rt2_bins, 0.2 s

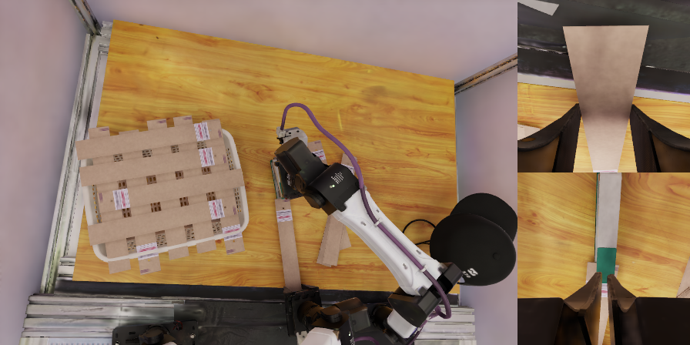R 368 -21 85, 25 5 -97, 22 -97 0, 5. L 87 -50 26, -7 1 -100, -9 100 1, 43. Camera 302 198 827, 13 -19 -97, -2 -98 19

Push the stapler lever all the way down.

0 128 128 125 128 128 128 242 135 129 128 128 128 128 255
